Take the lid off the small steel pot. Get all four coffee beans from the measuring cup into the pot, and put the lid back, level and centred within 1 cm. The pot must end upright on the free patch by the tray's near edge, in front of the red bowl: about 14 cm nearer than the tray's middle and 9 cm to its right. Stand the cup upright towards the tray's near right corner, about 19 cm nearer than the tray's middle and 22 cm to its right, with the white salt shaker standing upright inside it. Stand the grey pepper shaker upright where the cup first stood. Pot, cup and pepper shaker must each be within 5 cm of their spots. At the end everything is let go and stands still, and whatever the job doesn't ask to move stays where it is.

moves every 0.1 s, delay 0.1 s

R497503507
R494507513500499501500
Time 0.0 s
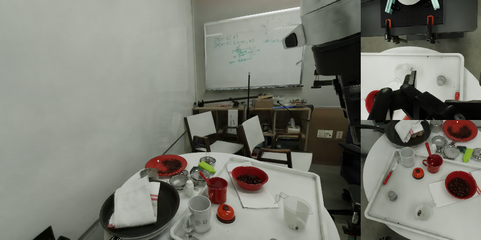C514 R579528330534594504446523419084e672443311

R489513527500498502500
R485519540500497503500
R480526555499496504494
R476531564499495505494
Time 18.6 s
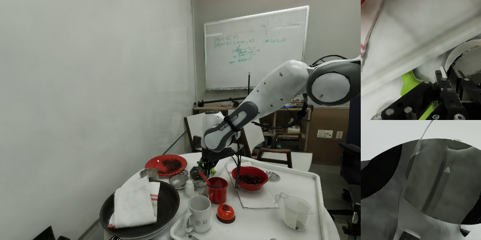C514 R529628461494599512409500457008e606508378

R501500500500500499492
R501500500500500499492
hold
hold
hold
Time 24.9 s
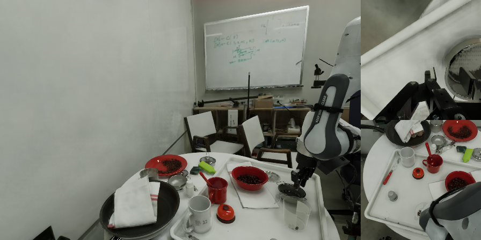C514 R623623421495599510409500458036e644461371

R483438491478503491500
R467448487473504489508
R457463486470504487500
R452486486469503485507
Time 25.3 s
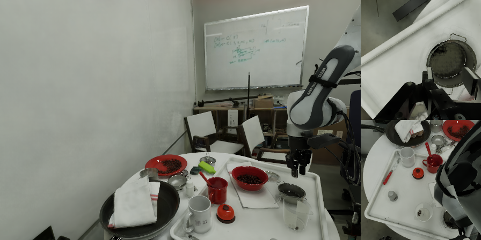C514 R616605416503599486409497459044e645453358

R451506488468503483500
R450521491469504484507
R448529493470504485500
R452532497474504487505
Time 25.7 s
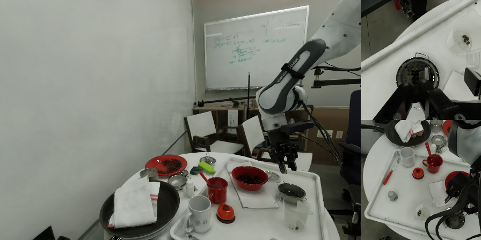C514 R601598408516588455408497461051e637458363

R456530499478504488500
R466526502484504490500
R474522504489504492500
R484518506494504495500
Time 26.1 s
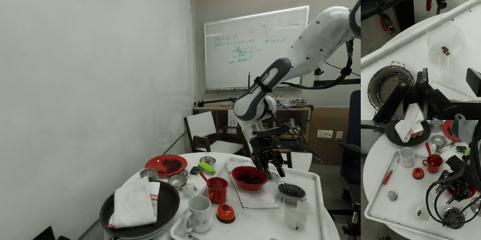C514 R589602405524574437407498463055e626472374

R492515506497503496500
R497512506499503497500
R499511505499503497500
R500512504500503497500
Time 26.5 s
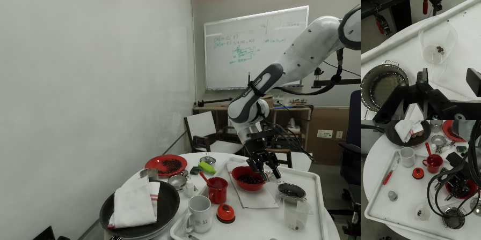C514 R586603405525571434407498463055e624477377

R500513504500503497500
R501512503500503498500
R501510503
R501505503
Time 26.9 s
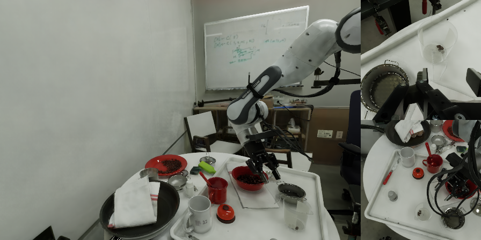C514 R586606405525570433406500465055e623479378

R500502503
hold
hold
hold
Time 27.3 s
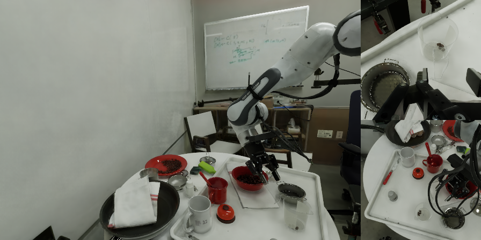C514 R586607406524570433406500466055e624480379

hold
R502499499
R502499500
R502499500
R502499499
R502499499
R503499499
R503499499
R503499499
R502499499
hold
